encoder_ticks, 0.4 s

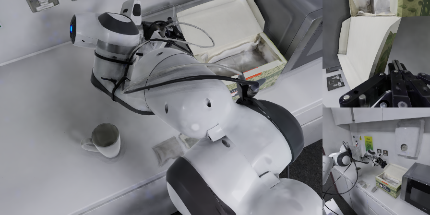R joints 17 45 -8 -70 -55 95 28, 732 -76 125, 2 -89 -46, 4 46 -89, 0. Camera 178 233 785, 46 -20 -86, -40 -92 0
2243,2556,1956,1248,1426,3134,2365,0

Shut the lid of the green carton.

2259,2396,1960,1112,1422,3097,2330,0
